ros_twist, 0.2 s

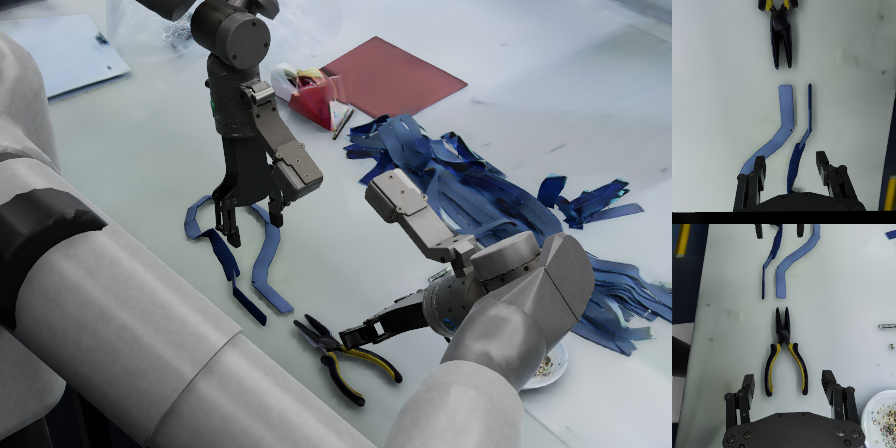R 379 -150 110, 4 71 -71, 100 -5 0, 71. L 391 78 94, 0 -10 -99, -100 6 0, 55. Camera -169 -706 871, 51 58 -63, 75 -66 0

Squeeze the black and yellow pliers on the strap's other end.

right_twist: {linear: {x: 0.000, y: 0.000, z: 0.000}, angular: {x: 0.00, y: 0.00, z: 0.00}}
right_gripper: {position: 0.072}
left_twist: {linear: {x: 0.000, y: -0.002, z: -0.001}, angular: {x: 0.00, y: 0.00, z: 0.00}}
left_gripper: {position: 0.055}
